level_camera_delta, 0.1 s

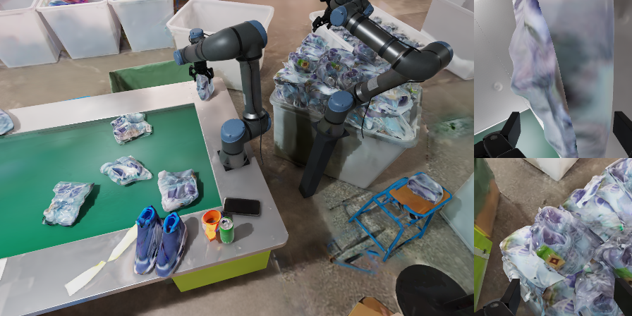R 467 694 1495, -17 88 44, 93 -1 38, 87. L -215 982 1414, 0 100 0, 98 0 -20, 87. Camera 1112, 0 77 63, 100 0 0

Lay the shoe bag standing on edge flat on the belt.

R500500500500500500501 L500510501500500500501
